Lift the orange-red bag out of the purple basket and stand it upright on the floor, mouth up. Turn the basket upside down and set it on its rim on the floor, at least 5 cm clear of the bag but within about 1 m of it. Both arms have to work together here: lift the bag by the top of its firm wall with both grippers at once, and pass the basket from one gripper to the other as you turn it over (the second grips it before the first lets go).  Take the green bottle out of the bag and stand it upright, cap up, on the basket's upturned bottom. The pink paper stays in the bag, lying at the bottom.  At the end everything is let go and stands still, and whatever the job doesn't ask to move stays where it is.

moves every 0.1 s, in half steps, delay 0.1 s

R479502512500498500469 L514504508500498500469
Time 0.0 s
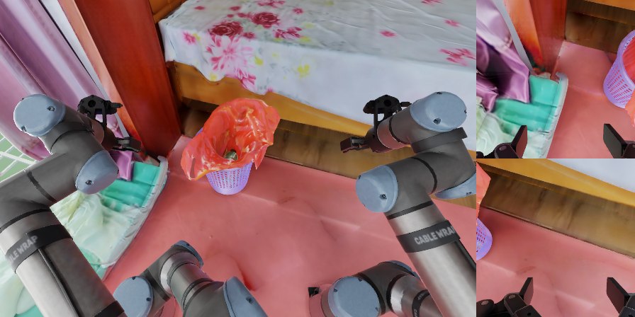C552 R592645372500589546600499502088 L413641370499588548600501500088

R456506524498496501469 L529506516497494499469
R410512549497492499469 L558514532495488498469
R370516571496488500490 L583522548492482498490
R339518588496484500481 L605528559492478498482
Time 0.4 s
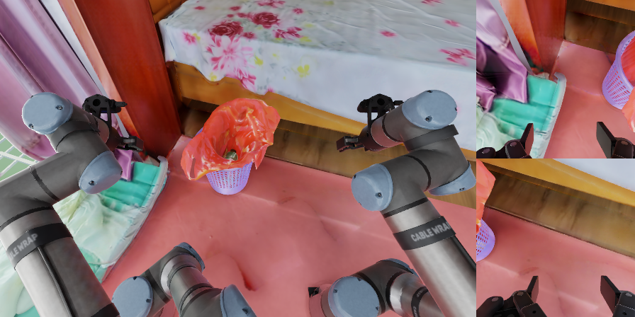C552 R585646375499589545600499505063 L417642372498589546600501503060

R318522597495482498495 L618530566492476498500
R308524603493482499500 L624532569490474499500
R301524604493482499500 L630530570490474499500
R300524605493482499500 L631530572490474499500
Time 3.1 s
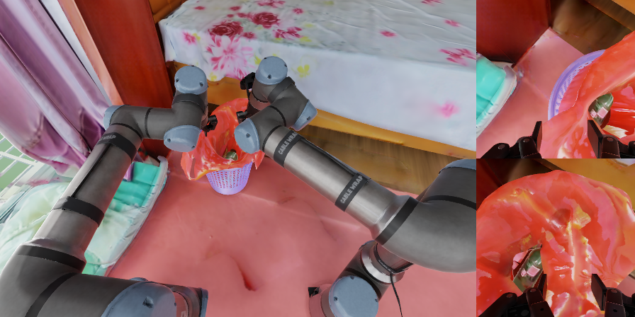C552 R512661417489593536596500528057 L463660400488594532593500535057

R493576529 L491576525
R495564523 L493564520
R495546516 L496544514
R499530510 L498528508
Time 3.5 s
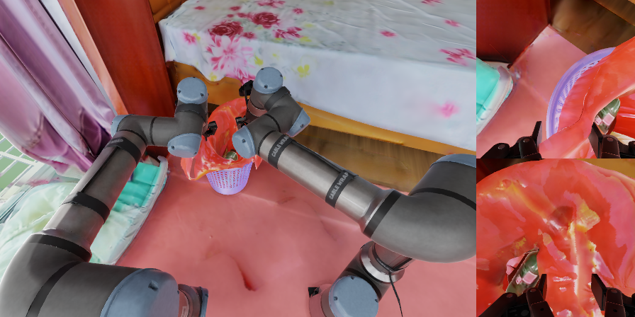C552 R512670420489593536596500528057 L462669403488594532593500535057

R499518507 L497516504
R500510504 L499510503
R501506502 L498506501
R501506502
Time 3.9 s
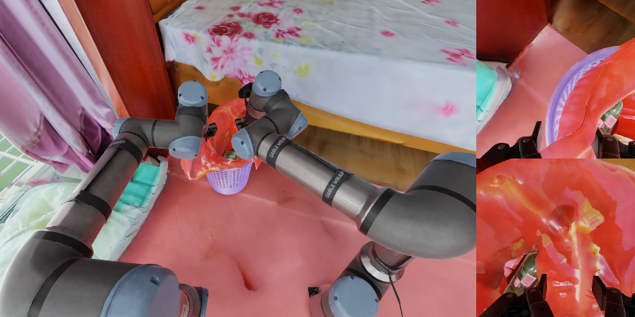C552 R511672421489593536596500528057 L462671404488594532594500535057

R500504500
hold
hold
hold
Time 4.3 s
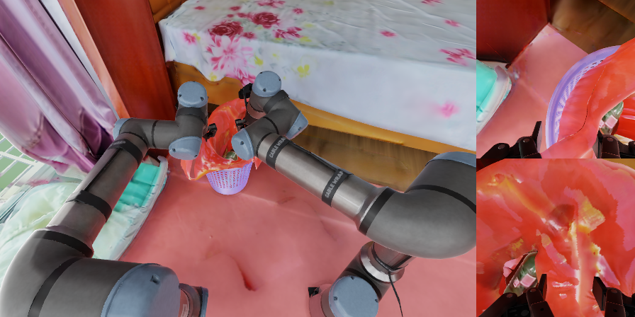C552 R511672421490593536596500528057 L462671404488594532594500535057

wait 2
R500498500500500500460 L500498500500500500460
R500498500500500500460 L500498500500500500460
R500498500500500500460 L500498500500500500460
hold
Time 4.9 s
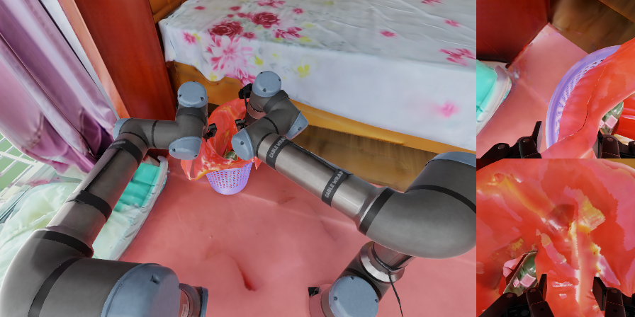C552 R511672421490593536596500528046 L462671404488594532594500535044

R500498500500500500460 L500498500500500500460
R500498500500500500468 L500498500500500500471
R500498500500500500482 L500498500500500500483
R500498500500500500483 L500500500500500500483
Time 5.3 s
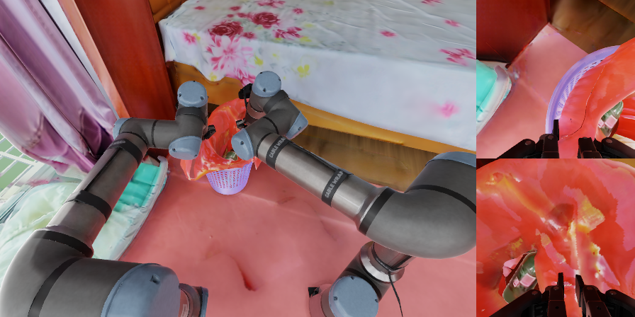C552 R511672420490593536596500528016 L462671404488594532594500535015

R503482501500500500485 L500482500500500500486
R503464501500500500485 L500464500500500500486
R503430501500500500485 L500432500500500500486
R503402501 L500402500
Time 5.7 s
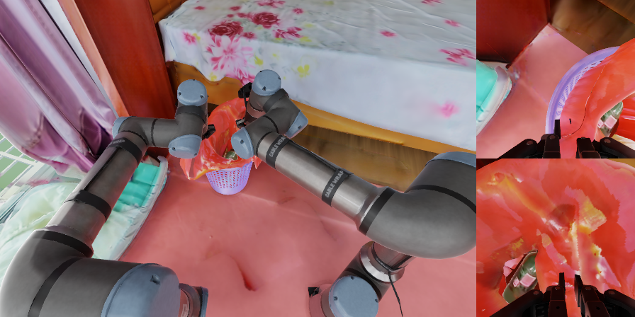C552 R511670420490593535596500528015 L462669404488594531594500535014

R503364501 L500364500
R503334501 L499334498
R503310501 L501312497
R503298501 L501298497
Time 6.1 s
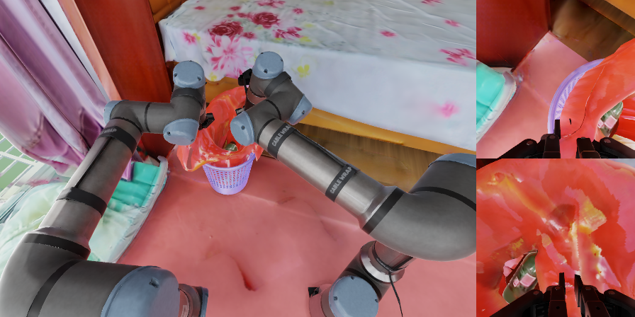C552 R511653421490593535596500528015 L462652404488594531594500535014

R504292500 L501292497
R504292500 L499292498
R513292495500504500490 L508294498500504500490
R522294490500506500490 L515294499500506500490
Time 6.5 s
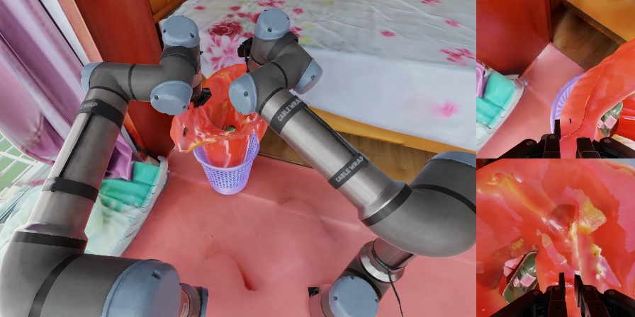C552 R511628421489593535596500528015 L462626404488594532594500535014

R563318477500510500490 L553320489500510500490
R598344467502512499490 L591344482500512500490
R639392454502514499490 L629392473500514500490
R668430445502516499490 L656432469500516500490
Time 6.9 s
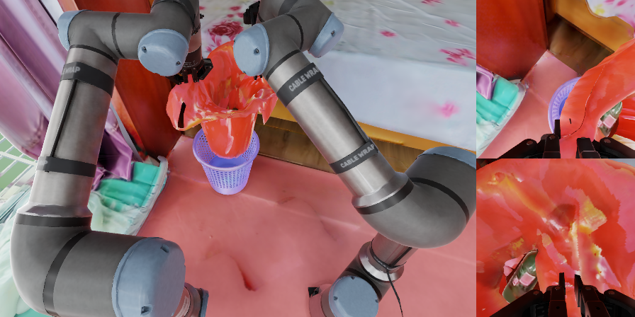C552 R517608418490593536597500525015 L467607403489594532595500532014

R687462437500518500490 L675464466500518500490
R697484431500520500490 L684484466500520500490
R701498429500522500490 L688498465500522500490
R701504426500524500490 L691504466500522500490
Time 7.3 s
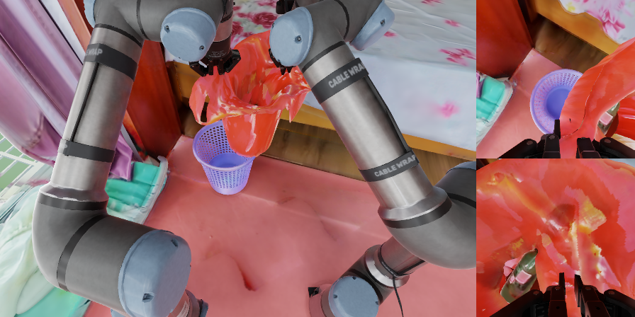C552 R541602410493593537598500517015 L490601399492594533597500524014

R703512425500524500490 L691512466500524500490
R703516425500526500490 L692516468500524500490
R700524425500526500490 L692524468500524500490
R700530425502526499490 L692530468501524502490
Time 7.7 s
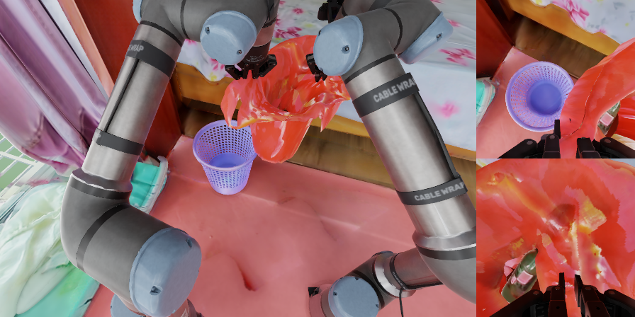C552 R565603401497593537600500507015 L513602396496594534599499514014

R698542424502526499490 L690542469501524502490
R696552425502526499490 L690550469501524502490
R690570426500526500490 L684568470500524500490
R684584429500524500490 L681584472500524500490
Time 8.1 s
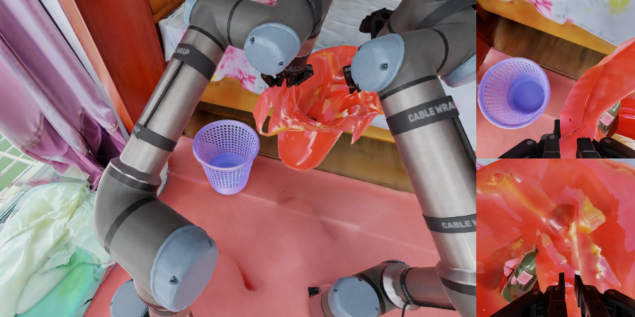C552 R588608392501593537600500497015 L536607392499594534600500504014

R669608433500522500490 L668608474500522500490
R655628438500522500490 L656628476500522500490
R632652446500520500490 L633652480498518501490
R613670452500518500490 L615670485498518501490
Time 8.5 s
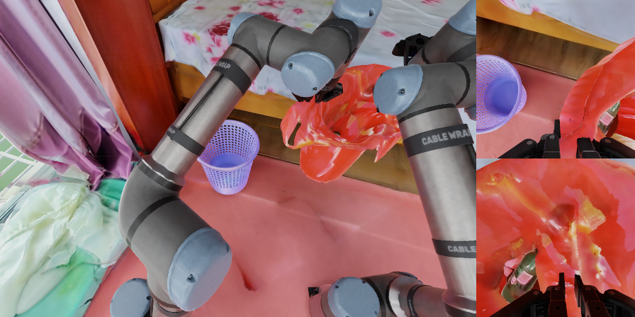C552 R608621385504593537599500488015 L556620389502594534600500495014

R588686461500516500490 L589686488500514500490
R569698467500512500490 L570698491500512500490
R547706477500508500490 L548706492500508500490
R532710483 L530708493500506500490
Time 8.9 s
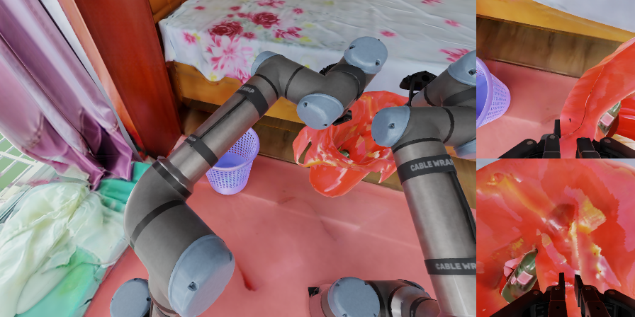C552 R618643380507593537598500481015 L567642388504594534599500489014

R518690488 L517690493
R510670492 L509668495
R506628494 L504628495
R503594496 L503594496
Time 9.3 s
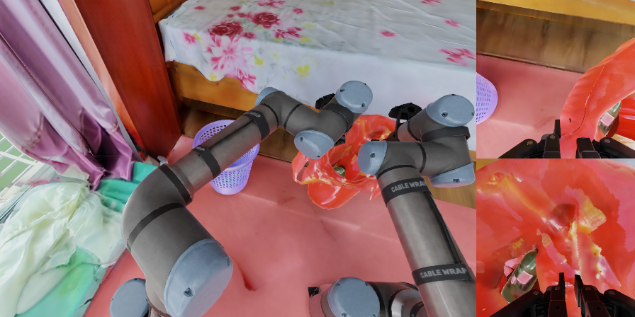C552 R620663379507593537598500480015 L569662388504594534599500488014

R501560497 L501558497
R502536499 L501536497
R502520499 L501520497
R502512499 L501512497
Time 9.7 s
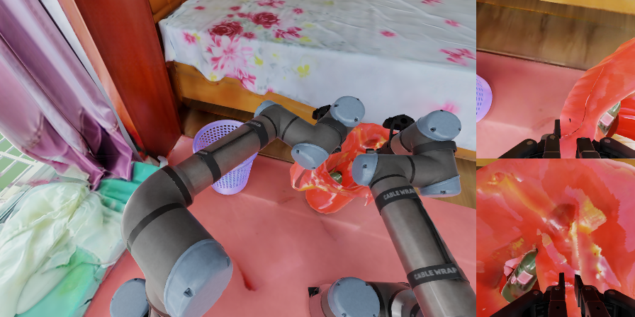C552 R620672379507593537598501481015 L569671388504594534599500488014

R502508499 L501508497
R502506499 L501506497
R502504499 L502504499
R502504499 L502504499
R502504499 L502504499
R502504499 L502504499
R502504499 L502504499
R502504499 L502504499
R502504499
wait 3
R502502499499502498538 L502502499500500500539
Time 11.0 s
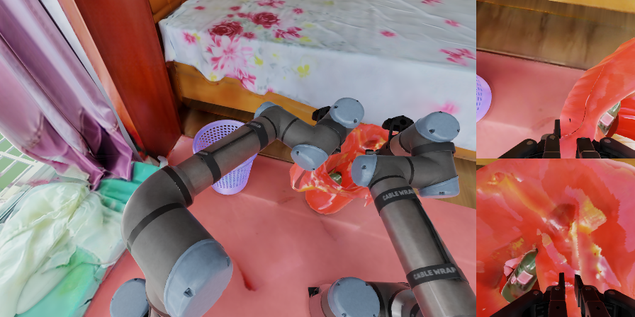C552 R620672379507593537598501481015 L569671387504594534599500488014

R502502499499502498538 L502502499500500500539
R502502499499502498538 L502502499500500500539
R502502499500500500538 L502502499500500500539
R500478500500500500531 L502478499500500500530
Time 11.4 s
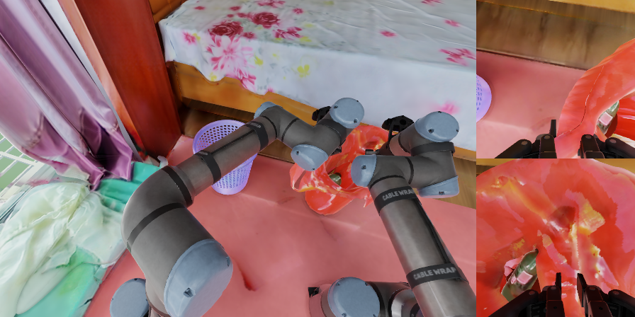C552 R621672379507593537598500480036 L569671387504594534599500488038

R498456501500498500516 L500454500500500500515
R491414505499494494500 L495408503498498501500
R485380506500490488500 L489370506498494501500
R463372511498474471500 L462360530489474501500
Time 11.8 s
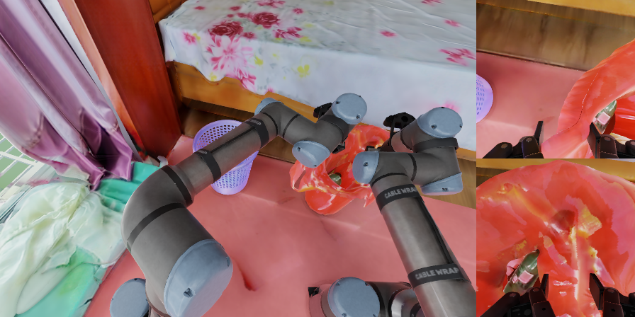C552 R620666379508593536598499481053 L569665387504594534599500488053

R442376516497460456500 L435366552482456501500
R425398521496446443500 L408406573473438501500
R416418525496438434500 L388444586467424502500
R412436527496434429500 L375476596462416502500
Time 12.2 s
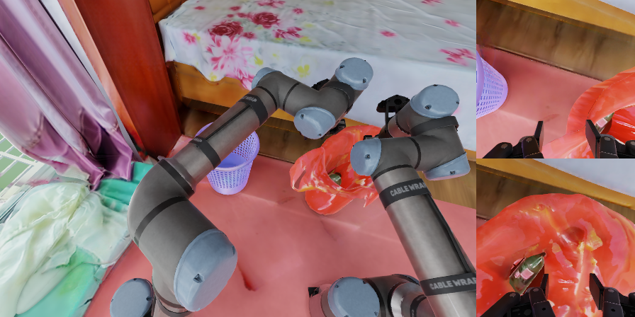C552 R613652381519591537598480498053 L561650394498596526600500507053

R412450530495434425500 L370496600461412503500
R412458530495434425500 L362512607461410503500
R412464530496434422500 L358524612462412502500
R412470530496432422500 L356542613467422502500
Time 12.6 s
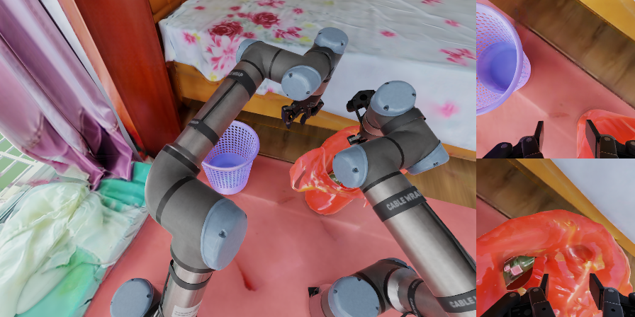C552 R602647385535583543584452525053 L545649407491599508591505542053

R411476528496432422500 L356558615471432502500
R411478528496434422500 L359578613478446501500
R408480528496434422500 L363592611482460501500
R405480527497436420500 L377598599488474500500
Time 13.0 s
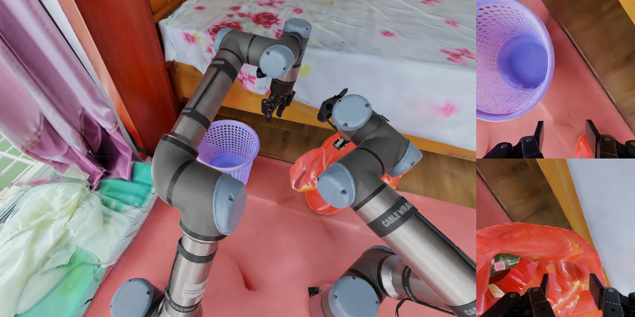C552 R592644388547571553555430545053 L528656420490599494576512564053

R404480525497436420500 L390600590491484500500
R413482520498444430500 L410590574496492500500
R426484515500454441500 L426578561
R448490510500468459500 L450556541
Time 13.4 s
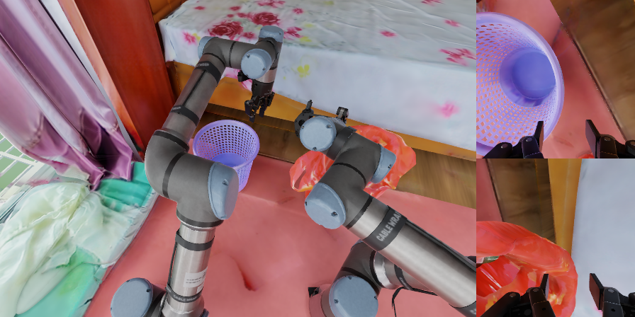C552 R581641391552556565517419556053 L516667431490599491572514568053

R467494507500480475500 L467536527
R483498502500490487500 L481522515
R492498502499494494500 L490512508
L495508503
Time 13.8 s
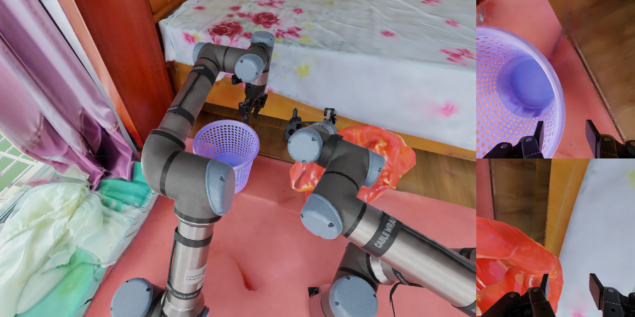C552 R577640392552550569505417556053 L512671434490599490572514568053

L496504502
L498504501
hold
hold
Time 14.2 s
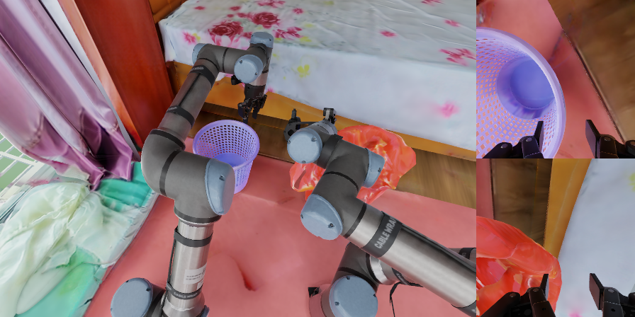C552 R577640392552550570503418557053 L512671434490599490572514568053

hold
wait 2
L496520497
L493542495
L489566492
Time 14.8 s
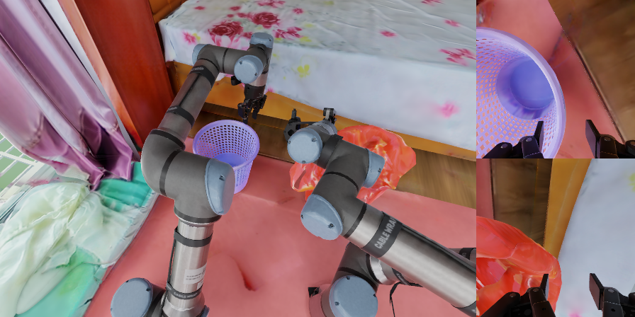C552 R577640392552550570503418557053 L511673434490599490572514568053

L485578490
L485578490
L485572490
L489550492
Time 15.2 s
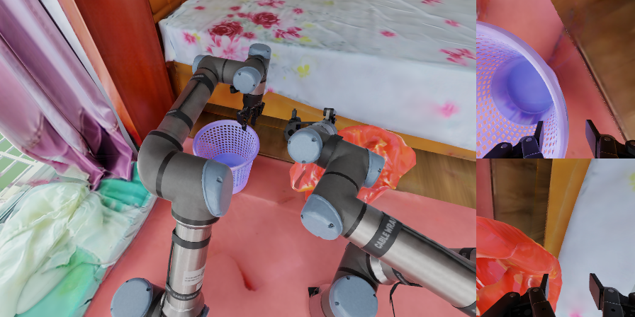C552 R577640392552550569504418557053 L510683433490599490572514568053

L493530495
L496514497
L499504498
hold
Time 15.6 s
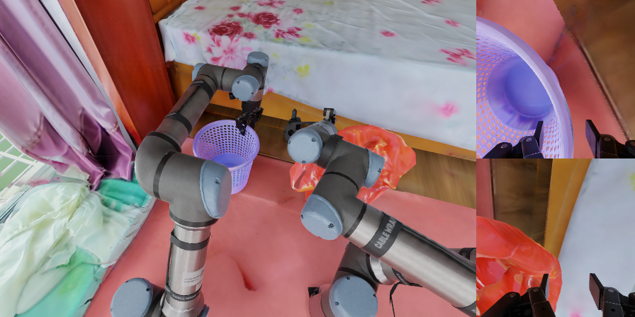C552 R577640392552550569504418557053 L509687432490599490572514568053

L500496500
L500494500
L500496500
hold
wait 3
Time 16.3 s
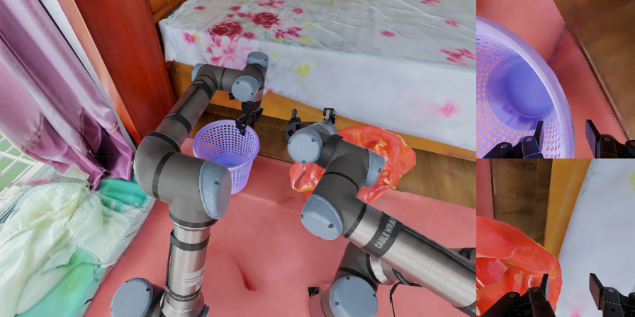C552 R577640392552550569504418557053 L509687432490599490572514568053

hold
hold
hold
L500502500500500500460
L500502500500500500460
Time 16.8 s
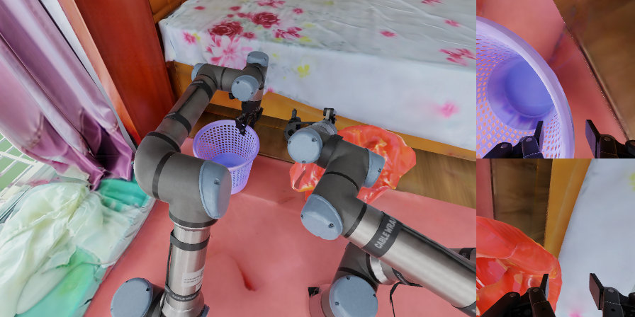C552 R577640392552550569504418557053 L509686432490599490572514568053

L501500502500500500460
L501500502
L500500500500500500460
L500500500500500500475
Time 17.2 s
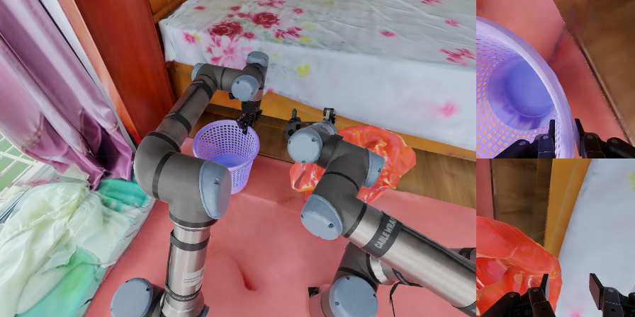C552 R577640392552550569504418557053 L509686432490599490572514568013

R487498500500494488500 L500486500502500499487
R472496504502486478500 L500470500502498499487
R444490506501470456500 L498438501509496491487
R416486509502456437500 L494408501516492484490
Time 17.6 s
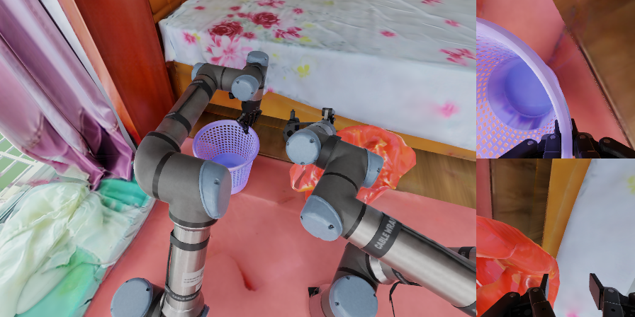C552 R575640392552547572497417556053 L509685432490599491572513569013

R395482507504444420500 L488376500528488471490
R378478505506438410500 L483356498539484463490
R368474499507436405500 L477350495546480454490
R363472495510438401500 L470348491550478450490
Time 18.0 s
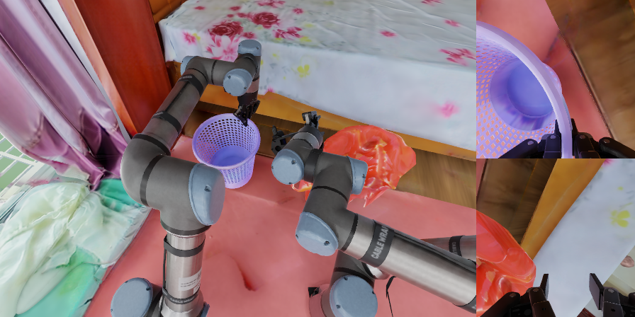C552 R562637394546529584458424550053 L508670433503600503568496573013

R359472488511440398500 L465356485554478448490
R356472483514440397500 L459364479554478448490
R353472478516444396500 L455378472555478447490
R350474472519444396500 L450388468555478447490
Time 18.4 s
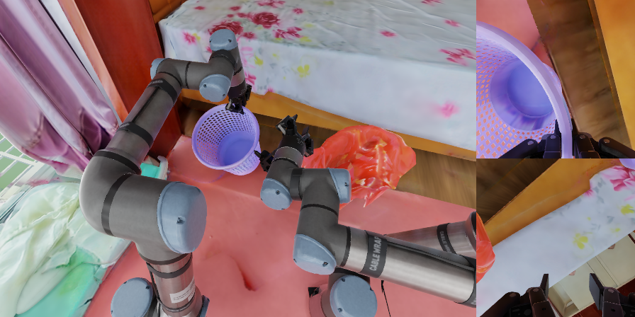C552 R548634393534511594424444534053 L504656432520595522559470575013

R350474468522448394500 L447400461555478447490
R352476462527452394500 L442410456555478447490
R352476458528456393500 L439422451554478445490
R355478456533458393500 L436430446554478445490
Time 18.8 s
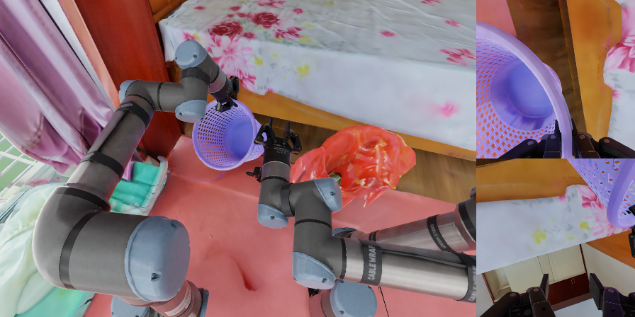C552 R528630389509490599401487508053 L497642427539579548539439568013

R357482455535462392500 L433442441554478445490
R357486455536464391500 L431452435555478447490
R360492460538470390500 L429462429555478447490
R361496467541472391500 L427470426555478447490
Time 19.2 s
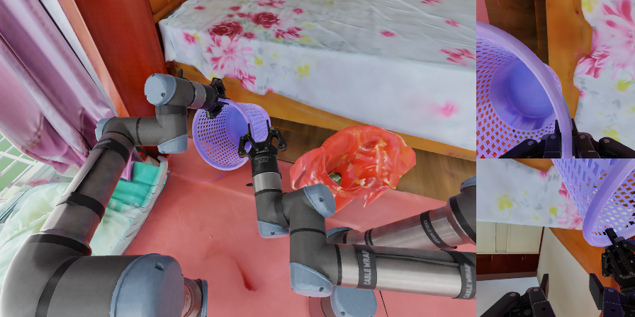C552 R510627383486477596405531493053 L488635421548555568517418555013

R365504478541476391500 L433480427549480453490
R369512490543480390500 L439488431545482457490
R384522504538484399500 L451494440535486465490
R398530517534488408500 L462496450529490473490
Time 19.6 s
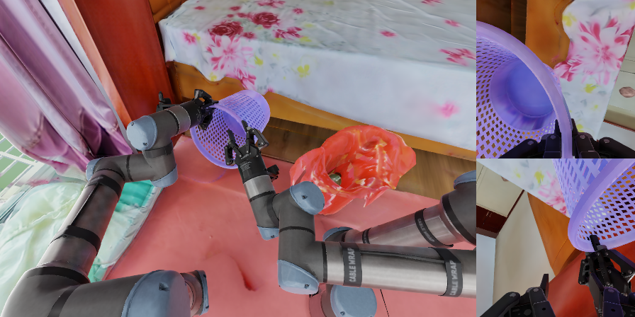C552 R494627381464472589430571494053 L480633413550530581495407537013

R421532523528492426500 L475498466520494482490
R438532525520494441500 L486498478512496489490
R460524519513496461500 L492498486508498493490
R475516513507498476500 L498500492
